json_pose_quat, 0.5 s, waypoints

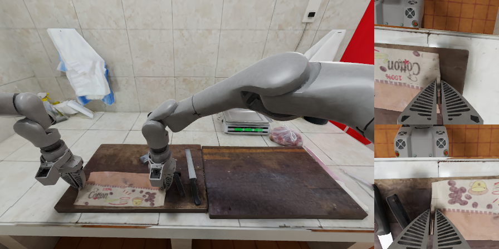R 465 121 58, 7 -1 -100, 5 100 0, 8. L 470 495 57, 6 0 -100, -8 100 0, 8. Base. Camera 54 28 643, 84 0 -54, 0 -100 0
{"right": {"position": [0.465, 0.121, 0.058], "rotation": [0.035, 0.025, 0.999, -0.003], "gripper": 0.008}, "left": {"position": [0.470, 0.495, 0.057], "rotation": [0.032, -0.040, 0.999, 0.000], "gripper": 0.008}, "base": [0.000, 0.000, 0.000]}

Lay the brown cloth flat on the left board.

{"right": {"position": [0.465, 0.123, 0.059], "rotation": [0.031, 0.028, 0.999, -0.002], "gripper": 0.000}, "left": {"position": [0.471, 0.497, 0.057], "rotation": [0.036, -0.041, 0.999, 0.002], "gripper": 0.000}}
